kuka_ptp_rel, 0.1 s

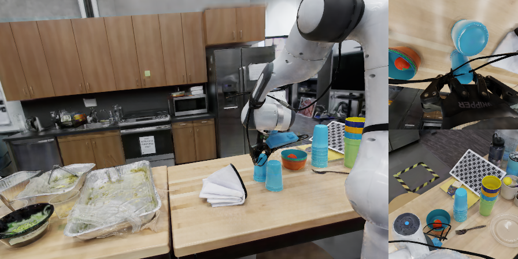R joints 10 9 -15 -137 17 160 -28, 563 -62 92, 26 3 -97, -11 99 0, 54. Camera -206 426 506, 94 -23 -26, -26 -96 -10

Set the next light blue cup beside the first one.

PTP_REL {A1 -0.05, A2 0.00, A3 0.00, A4 -0.01, A5 0.03, A6 -0.03, A7 -0.07}
GRIP(14.8)
